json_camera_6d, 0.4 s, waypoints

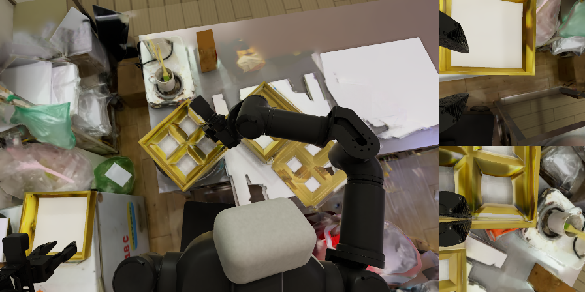R -42 -85 960, -25 -19 95, 72 -69 5, 2. L -522 328 844, 0 -15 99, 100 -2 0, 61. Camera 1102, 0 -23 -97
{"right": {"position": [-0.042, -0.085, 0.960], "rotation": [-0.649, -0.694, -0.310, 0.717, -0.695, 0.053], "gripper": 0.002}, "left": {"position": [-0.522, 0.328, 0.844], "rotation": [-0.024, -0.989, -0.149, 1.000, -0.025, 0.001], "gripper": 0.061}}

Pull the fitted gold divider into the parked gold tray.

{"right": {"position": [-0.043, -0.085, 0.959], "rotation": [-0.648, -0.694, -0.315, 0.718, -0.694, 0.051], "gripper": 0.017}, "left": {"position": [-0.522, 0.328, 0.844], "rotation": [-0.024, -0.989, -0.149, 1.000, -0.024, 0.001], "gripper": 0.061}}
